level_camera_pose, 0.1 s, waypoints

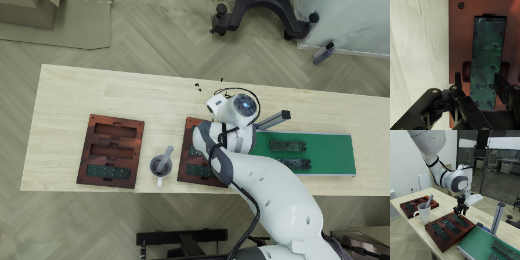R 248 935 209, 0 100 2, -13 2 -99, 46. Camera 1004, 18 96 20, 98 -18 0
R562734302500600502487502401046

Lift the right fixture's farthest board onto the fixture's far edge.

R562736301500600505487505401047
